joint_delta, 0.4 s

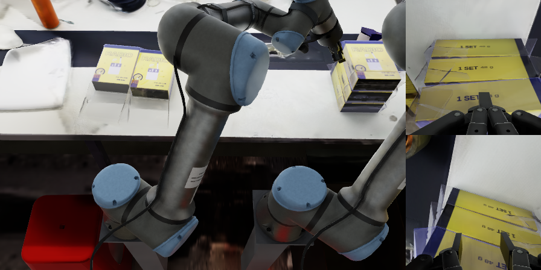R joints -126 -130 -64 -95 111 30, 514 -645 145, -4 47 -88, -95 -30 -11, 45. L joints -125 -124 -83 -40 62 -131, 481 -434 169, 0 -57 -82, 100 0 0, 0. Camera -330 9 997, 53 0 -85, 1 -100 0

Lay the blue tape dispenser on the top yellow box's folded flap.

R561463526602404253501
